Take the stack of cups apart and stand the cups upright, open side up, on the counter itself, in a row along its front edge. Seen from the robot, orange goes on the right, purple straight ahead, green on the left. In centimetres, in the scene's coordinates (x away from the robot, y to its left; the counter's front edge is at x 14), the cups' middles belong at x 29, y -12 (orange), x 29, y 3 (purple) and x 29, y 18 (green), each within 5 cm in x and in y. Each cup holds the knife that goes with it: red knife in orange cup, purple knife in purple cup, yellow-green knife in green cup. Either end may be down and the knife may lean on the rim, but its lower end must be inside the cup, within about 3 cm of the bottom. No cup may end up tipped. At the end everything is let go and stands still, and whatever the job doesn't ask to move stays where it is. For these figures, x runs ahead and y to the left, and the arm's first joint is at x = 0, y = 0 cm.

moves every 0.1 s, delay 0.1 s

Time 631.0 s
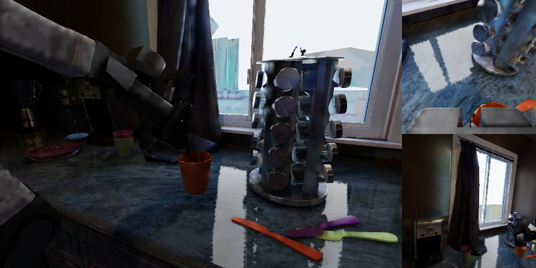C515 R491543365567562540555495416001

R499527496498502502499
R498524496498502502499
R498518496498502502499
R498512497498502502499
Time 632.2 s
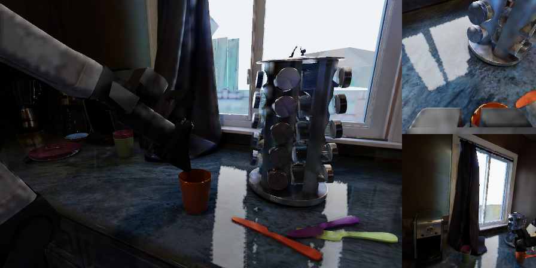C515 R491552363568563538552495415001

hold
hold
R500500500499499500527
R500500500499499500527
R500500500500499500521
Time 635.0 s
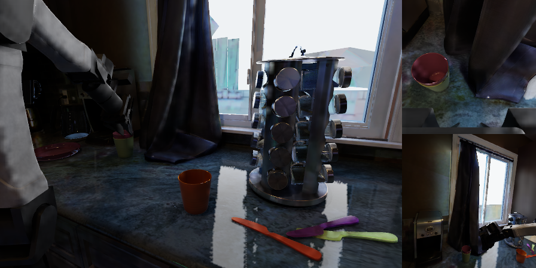C515 R435541417515567573599494485028

R453489543502477501500
R465491530501483500500
R474492522501487500500
R482492516502491500500
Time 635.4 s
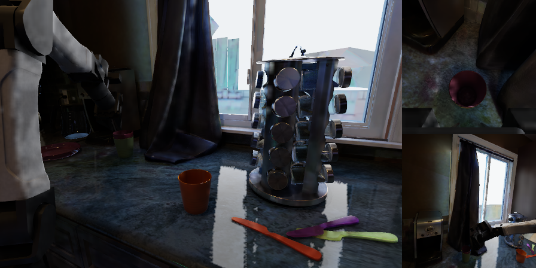C515 R423540429500567574600494506028

R486492514502493501500
R489492510502495501500
R490492509502496501500
R492492507502497501500
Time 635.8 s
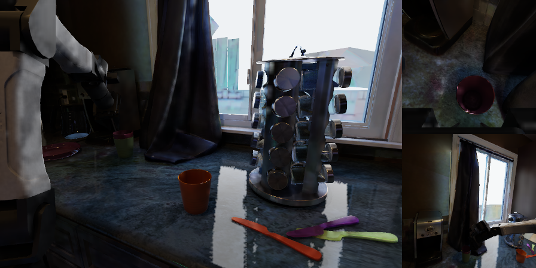C515 R420540431496567574599495510028

R492492507
R493493507
R493493507
R494494505
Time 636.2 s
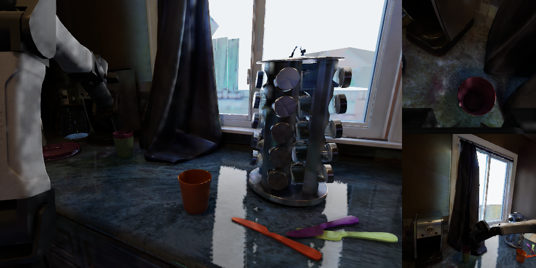C515 R419540432495567574599495512028

R496497503
R499499502
hold
hold
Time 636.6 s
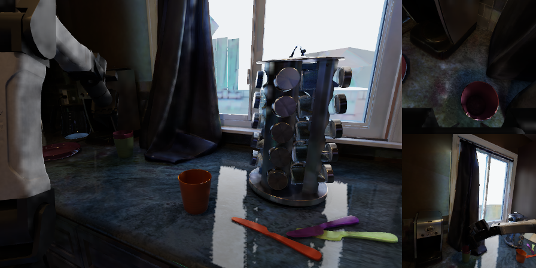C515 R418538433493566575599495513028

hold
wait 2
R498502505499501499500
R495504510
R491508519498501499500
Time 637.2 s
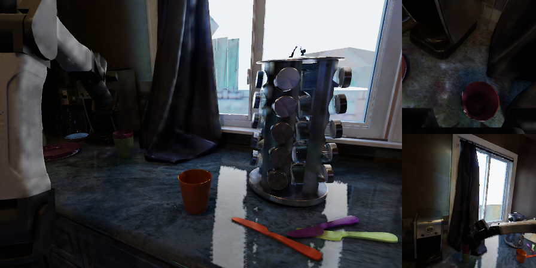C515 R418539434493566575599495513028

R490511522
R492509520
R495510515498502500500
R497509512499503500500
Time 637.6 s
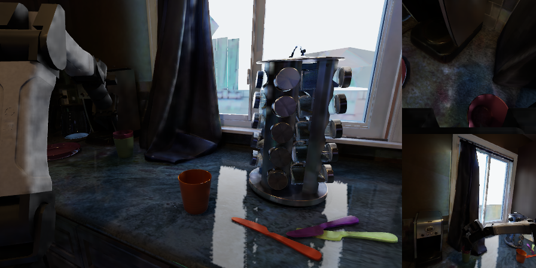C515 R414542441492569572599495516028

R498508511500503500500
R498509508500503500500
R499506507500503500500
R500505506501503500500
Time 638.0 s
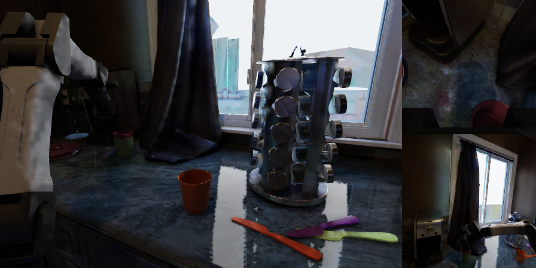C515 R413545443492570571599495516028

R501506505501503500500
R501508504501503500500
R501510503500503500500
R502510501500503500500
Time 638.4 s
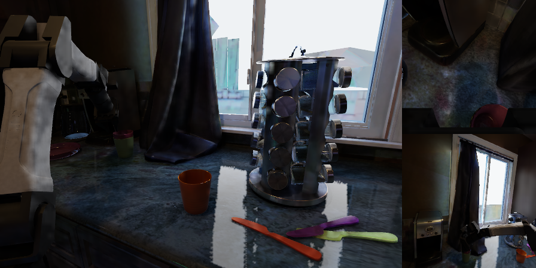C515 R412546445492569572599495516028

R502509500499503499500
R502507499499503499500
R502507498499503499500
R502507498499503500500
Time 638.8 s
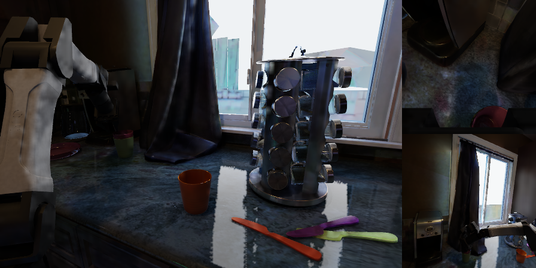C515 R412547446492568573599495516028

R502507498499503500500
R502507498499503500500
R502507498
R501507497
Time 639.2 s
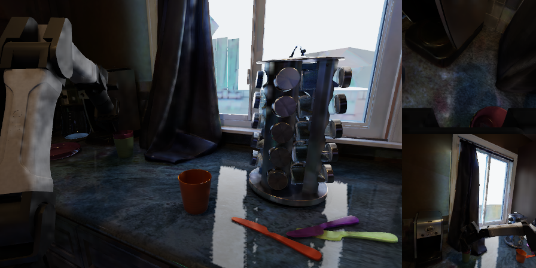C515 R413547446494568573599495513028

R501507497
R500505498
R500503499
hold
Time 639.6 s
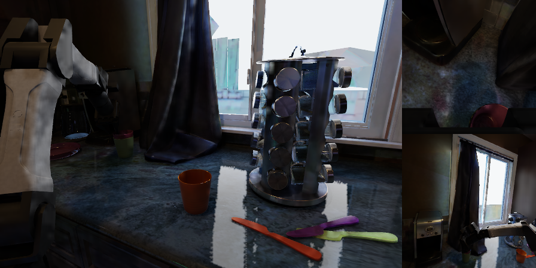C515 R413548445494569572599495513028

hold
hold
hold
R500499500500500500471
R500499500500500500471
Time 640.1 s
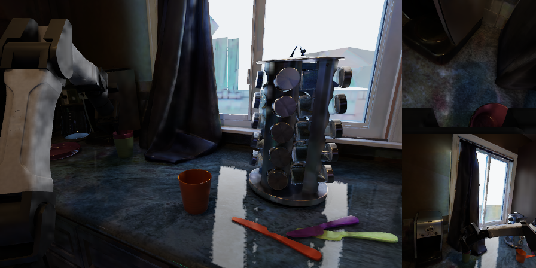C515 R413549445494569572599495513021

R500499500500500500486
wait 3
R499489503502500500498
R499479506503500500498
R498463508505500501498
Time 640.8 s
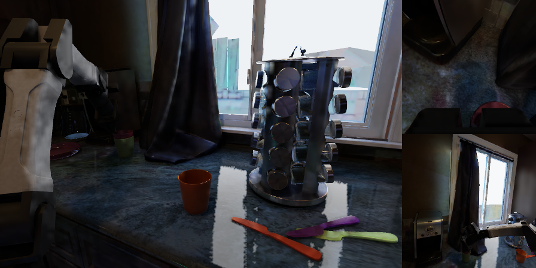C515 R413549445494569572599495513001

R498447512507500501498
R498437513508500501498
R498436512507500501498
R504450494504500501498
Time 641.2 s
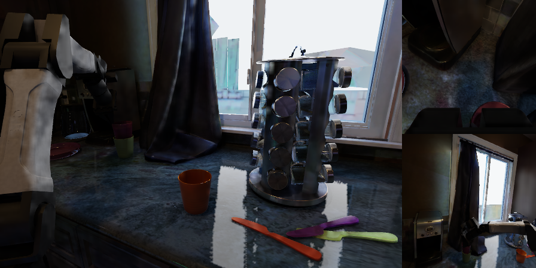C515 R413537446494569572599495513001

R509465477500500500498
R515477460
R519470453
R516464462506499501498
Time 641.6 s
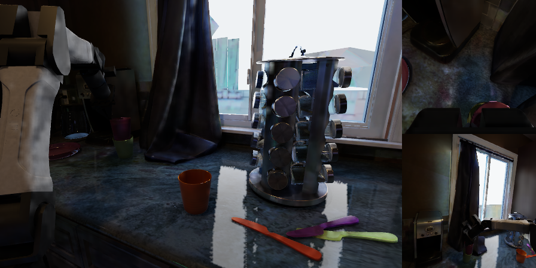C515 R414534438495573568599495513001

R516463474507499501498
R511471487507499501498
R507480493505499501498
R504483496504498501498
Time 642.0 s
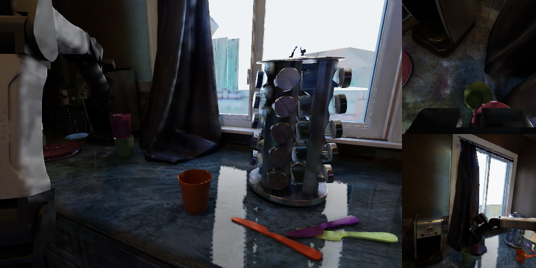C515 R418529430496572569599495512001

R504481497505498501498
R504481497505498501498
R505480497505499500498
R504480498505499500498
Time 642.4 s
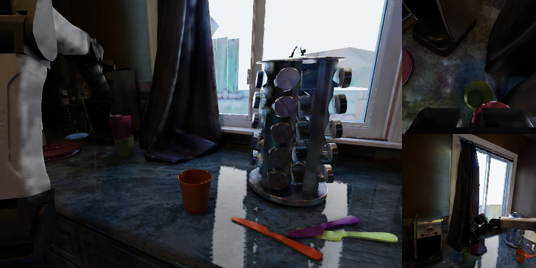C515 R418529430495571570599495512001

R503484499504499500498
R501492500
hold
R500502501
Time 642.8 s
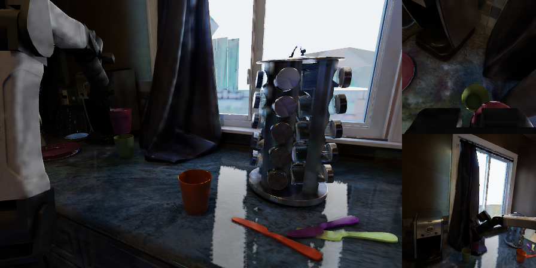C515 R419524429494569572599495513001

R499502501
R500502501
R500502501
R500502501
R500502501
R500502501
R500502501
R500502501
R503502492499502500498
R507502484499503500498
R516504467499507500498
R524500454501510500498
R535499444502515500498
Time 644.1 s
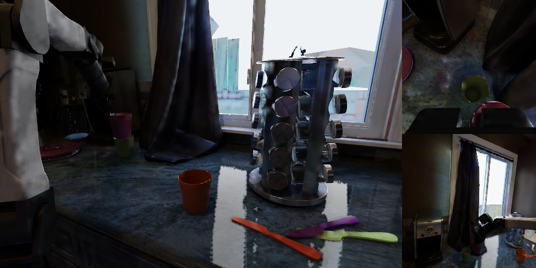C515 R422528421496571570599495511001

R542503441503519500498
R547510440502522500498
R548517439501523500498
R548518439500524500498
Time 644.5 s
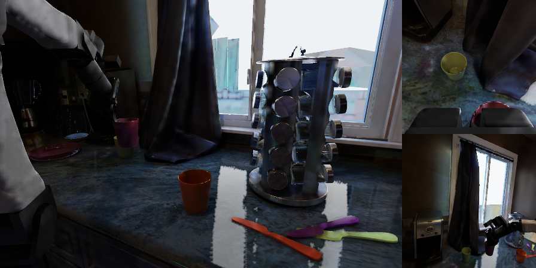C515 R436531401509569572600495492001

R547518440500524500498
R542520447501522500498
R537525452501519500498
R525534467500513500498
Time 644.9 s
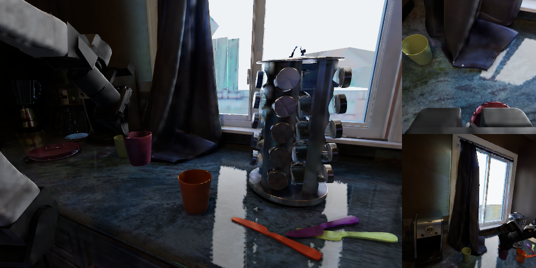C515 R449536384523569569596495472001

R515540479499509500498
R506537488498505500498
R503531490497504500498
R502522494499503500498
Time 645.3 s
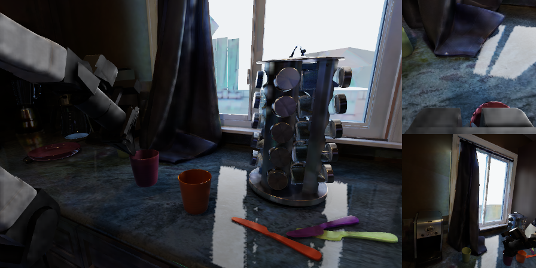C515 R453547378528568567594495466001

R502518496499503500498
R502515494498503500498
R502511495498503500498
R502508495498503500498
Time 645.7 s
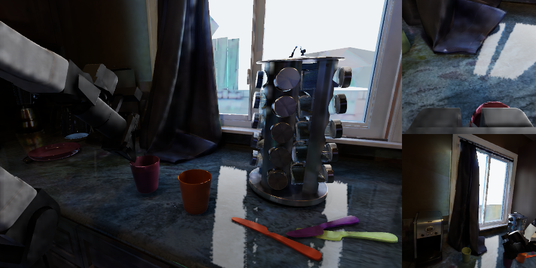C515 R453551378529567568594495465001

R502507496498503500498
R502507495498503500498
R502507495498503500498
R502506496498502500498
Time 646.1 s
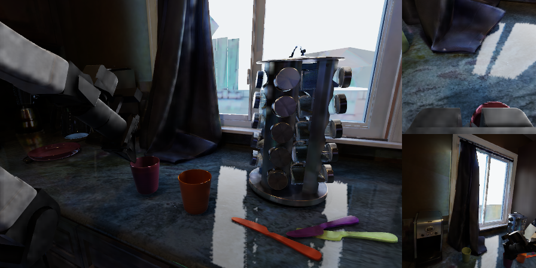C515 R453551378529568568593495464001

R501503498
R500502499
R500502499
R500502499
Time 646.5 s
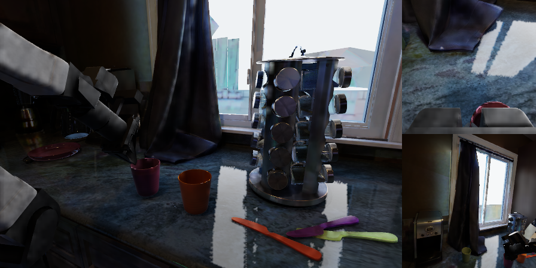C515 R454552377531568567593494463001

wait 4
R500500500500500501526
R500500500500500501526
R499500500500500500521
hold
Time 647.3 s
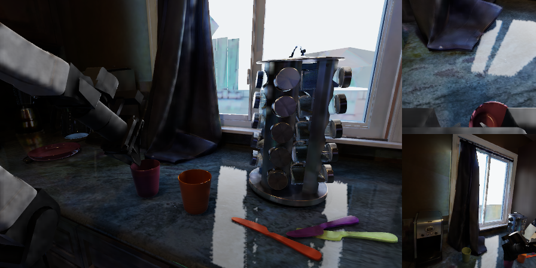C515 R454552377531568566593494463028

hold
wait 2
R500489504502500500500
R501478507504500500500
R500462513506499499500
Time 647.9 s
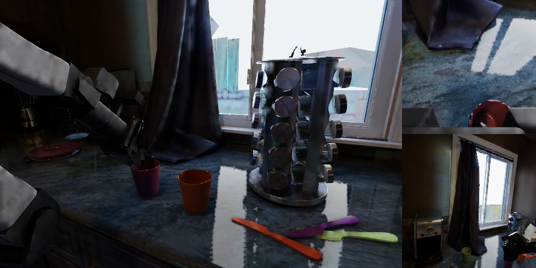C515 R454553376531570564593494463028

R499446520508499499500
R489453530506495499500
R478470536502491500500
R467487548500486500500
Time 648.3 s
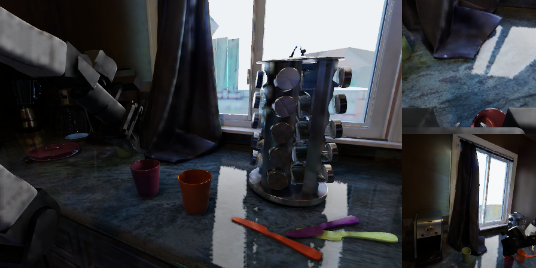C515 R452543381529569567594494465028

R463492558501485500500
R459489567504483500500
R457486571505482500500
R456486571505481500500
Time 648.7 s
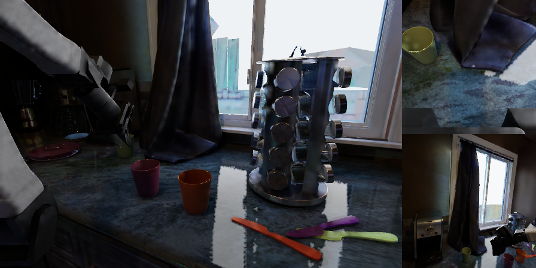C515 R439545400517572568598494482028

R455487571505480500500
R457488566504480500500
R459488562504481500500
R466488550504483500500
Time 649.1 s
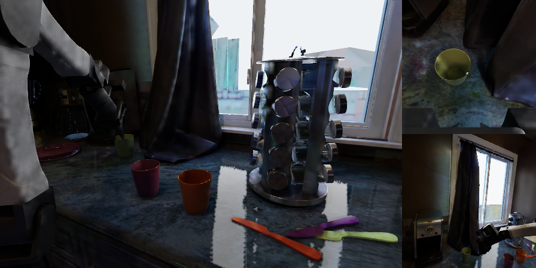C515 R426546421505571570600494499028

R471488540504486500500
R479489527503489500500
R484489520503491500500
R489490513503494500500
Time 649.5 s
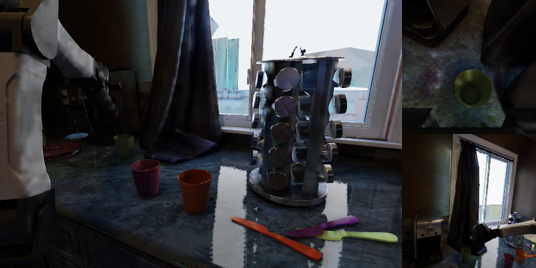C515 R421546429498571571600495507028

R491490510503495500500
R492490509503496500500
R492490509503496500500
R492490509503496500500
R492490509503496500500
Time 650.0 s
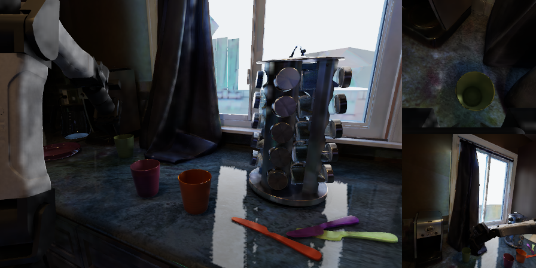C515 R421545430497571571599495509028

R493492507503496500500
R496496504
R498499502
R499499502
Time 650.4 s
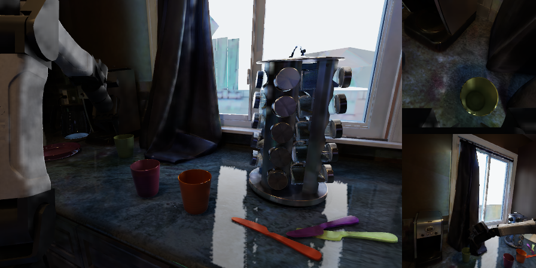C515 R419543432495569572599495512028

hold
hold
R498501506
R495504511
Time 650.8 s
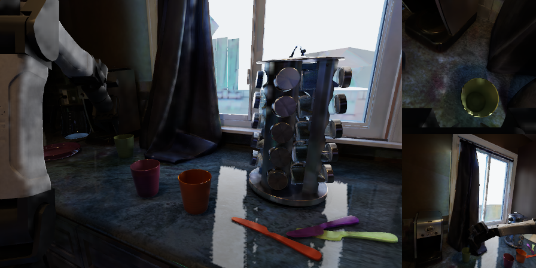C515 R418543433494569572599495513028

R491509520
R490512523
R492511520
R495511516
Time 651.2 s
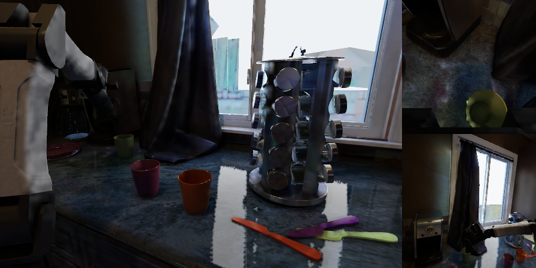C515 R415546439493569572599495515028

R497509513
R498509511500503501500
R499509508500503501500
R500507506500503501500
